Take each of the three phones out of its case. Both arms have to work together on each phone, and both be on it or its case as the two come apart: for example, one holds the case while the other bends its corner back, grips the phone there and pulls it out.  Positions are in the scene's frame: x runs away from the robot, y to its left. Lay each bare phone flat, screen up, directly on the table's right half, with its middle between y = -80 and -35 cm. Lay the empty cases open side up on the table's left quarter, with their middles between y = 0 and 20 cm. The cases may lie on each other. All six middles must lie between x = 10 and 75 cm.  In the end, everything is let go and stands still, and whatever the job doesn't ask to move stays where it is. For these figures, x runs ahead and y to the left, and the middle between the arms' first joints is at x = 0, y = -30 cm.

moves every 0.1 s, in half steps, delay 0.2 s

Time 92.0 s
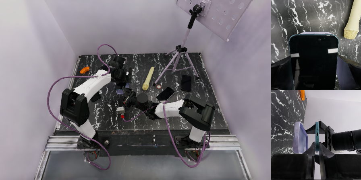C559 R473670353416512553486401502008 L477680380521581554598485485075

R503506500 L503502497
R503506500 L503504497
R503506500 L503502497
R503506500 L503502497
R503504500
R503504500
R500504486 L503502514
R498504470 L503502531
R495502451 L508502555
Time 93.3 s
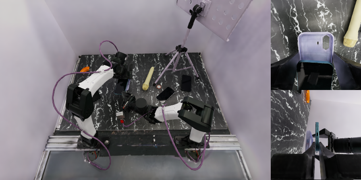C559 R471675345416517551482402504008 L478680389520582554598485487075

R511454491506508511493 L447518544497506503490
R516450512506510511493 L422526536497506506490
R543458513503522508493 L416526539499508507490
R568466507500530506493 L422524541499510507490
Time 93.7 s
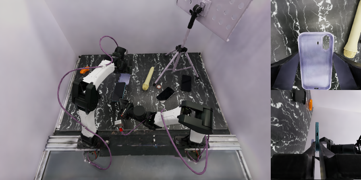C559 R469677336414518548481402503008 L476681400520581555598485487075

R586474502500538503493 L432522542502512507490
R592478500499540501493 L430520544503512506490
R592484500497542500493 L427522541503512506490
R596490504496544499493 L429520545503512506490
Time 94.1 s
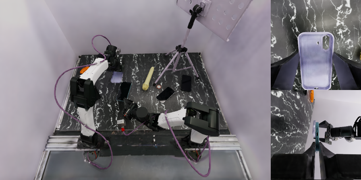C559 R476677336420520556480402506008 L462685406517582554598488487075

R601494505494546497493 L429520548504512504490
R603498502496546496493 L429520548504512504490
R602502501494546494493 L430520544502512504490
R605506501494546494493 L427520544502512504490
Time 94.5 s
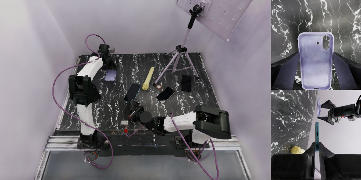C559 R487677334430523568480403513008 L450688413516583554598491485075

R608508501494548492493 L429520542502512504490
R609512499494548492493 L430524535499512504490
R613514498494548489493 L429528534499512504490
R617518496495550487493 L429530534497512506490
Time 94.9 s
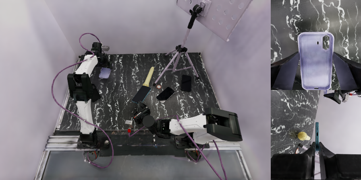C559 R499679333443528577480404520008 L438691421515582556598494483075

R614518496494548486493 L434530531496512504490
R620518493495550485493 L441534527497510503490
R626520493495550482493 L448540519496510502490
R619514495497548483493 L459540511496510502490
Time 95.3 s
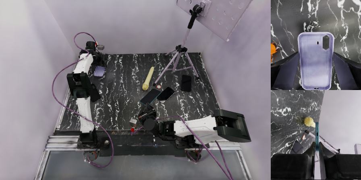C559 R511681331458534584482406529008 L426694429513581556598497481075

R622508495500550483493 L477528506497510500490
R623502493500550483493 L493516499497508500490
R612492493504546484493 L504504496499508499490
R613486492505546486493 L506498497500506497490
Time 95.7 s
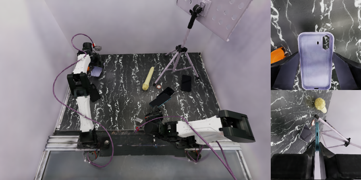C559 R524687330476542587482410539008 L419700432513582555598498480075

R619486492505548483493 L506498497500506497490
R613482492508544483493 L506500497
R616482492508544480493 L506500497
R620484493508544474493 L503500497
